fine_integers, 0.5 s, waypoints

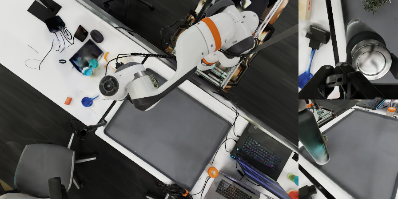R 544 -293 344, -4 1 -100, 12 99 0, 57. Camera 538 -149 1169, -5 -3 -100, -57 82 0
54364,-29335,34407,-1894,-30980,-101,5735

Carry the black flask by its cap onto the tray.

67140,-18671,31096,1761,-31335,47,4011
